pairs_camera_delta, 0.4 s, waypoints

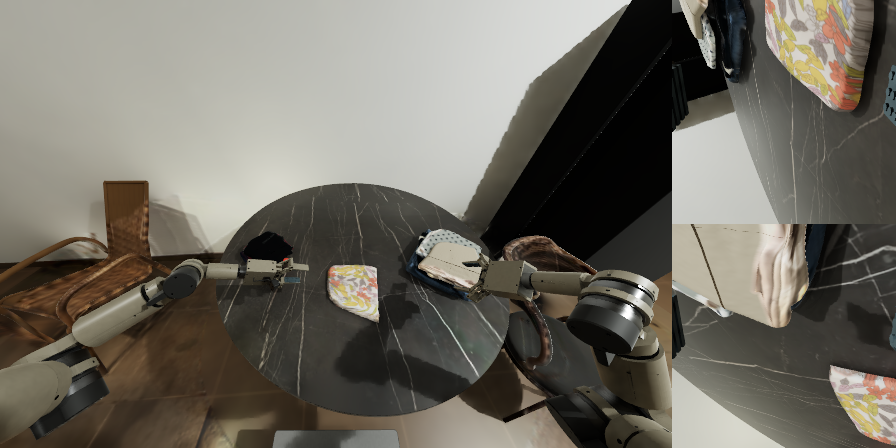R 397 165 597, -19 21 96, -47 84 -27, 75. L -110 172 639, 87 16 47, -45 67 59, 74. Base. Camera 650, 0 -79 -62

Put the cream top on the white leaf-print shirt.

R: position x=+2 y=+6 z=+15 rotation rx=+0.0 ry=+0.0 rz=-0.1 grip=-38 | L: position x=+0 y=+0 z=+0 rotation rx=+0.0 ry=-0.1 rz=+0.1 grip=+1 | base forward=+0 left=+0 turn_left=+0.0
